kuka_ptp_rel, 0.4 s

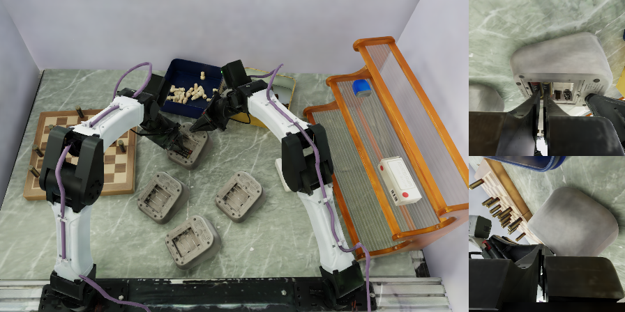R joints 25 144 126 -41 -37 61, 458 54 80, 11 71 -69, -38 -62 -69, 0. L joints -21 121 93 -48 8 -73, 404 98 56, 19 -23 -95, 76 -57 29, 5. Camera -171 -6 968, 51 -5 -86, -2 -100 5

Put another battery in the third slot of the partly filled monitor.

R: PTP_REL {A1 0.00, A2 0.03, A3 0.07, A4 -0.05, A5 0.01, A6 -0.05}
L: PTP_REL {A1 3.98, A2 -19.81, A3 -23.37, A4 30.25, A5 -2.30, A6 33.08}
L: GRIP(29.1)
